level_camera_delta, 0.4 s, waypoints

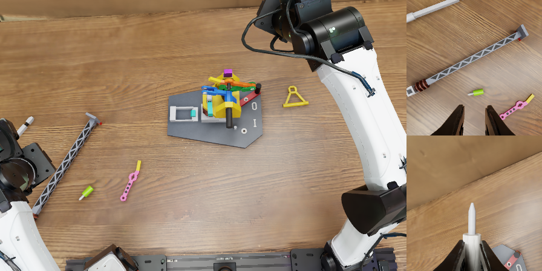R 117 568 456, -14 68 72, 90 39 -19, 14. L -361 644 163, -25 89 37, 82 0 57, 19. Camera 900, -3 94 33, 100 4 0

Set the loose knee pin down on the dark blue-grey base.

R451440448508505516486 L500500500500500500499
